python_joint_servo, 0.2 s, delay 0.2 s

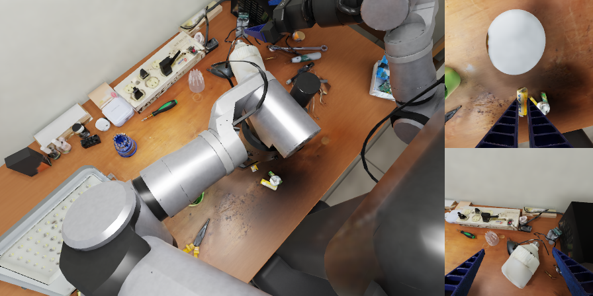R joints -12 -7 -6 -139 -15 87 -92, 444 -203 244, 81 16 -56, 18 -98 -2, 103. L joints -68 33 -76 -116 58 88 10, 243 22 88, 9 -4 -100, -32 -95 1, 14. Camera 154 213 720, 24 -25 -94, -71 -70 0
right.servo_j([-0.203, -0.128, -0.098, -2.419, -0.265, 1.510, -1.598])
right.gripper.move(0.103)
left.servo_j([-1.182, 0.581, -1.326, -2.029, 1.006, 1.535, 0.182])
left.gripper.move(0.014)

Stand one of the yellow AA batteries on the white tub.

left.servo_j([-1.201, 0.753, -1.359, -2.272, 0.826, 1.453, 0.307])
left.gripper.move(0.007)
